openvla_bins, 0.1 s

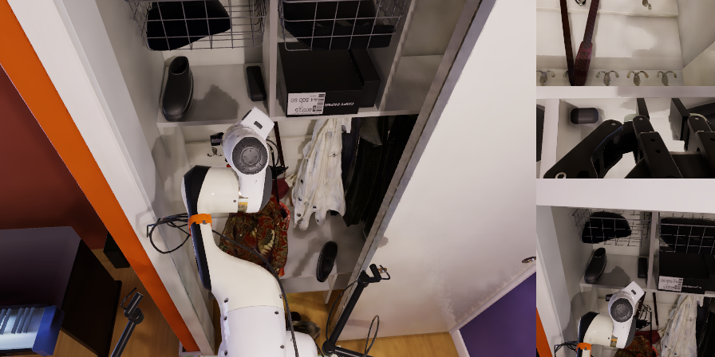R -96 -125 1002, -18 -24 95, -98 13 -16, 27. Camera 1720, 0 -64 -77

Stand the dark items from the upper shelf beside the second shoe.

116 111 129 136 123 130 79
